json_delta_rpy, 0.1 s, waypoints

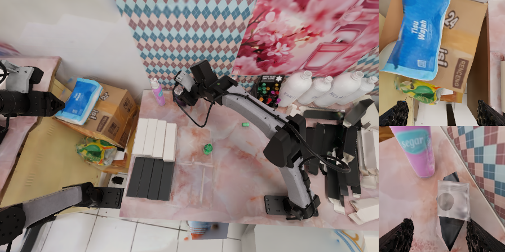R 443 55 116, 31 62 -71, 89 -45 0, 49. L 274 441 301, 46 0 -89, -1 -100 0, 59. Camera 50 -2 712, 37 3 -93, 4 -100 -2

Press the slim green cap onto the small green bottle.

{"right": {"position": {"x": -16.8, "y": -32.9, "z": 24.3}, "rotation": {"roll": -5.5, "pitch": 0.1, "yaw": 3.0}, "grip": 0.53}, "left": {"position": {"x": -0.5, "y": -0.7, "z": 0.5}, "rotation": {"roll": 0.3, "pitch": -0.1, "yaw": 0.1}, "grip": 0.64}}
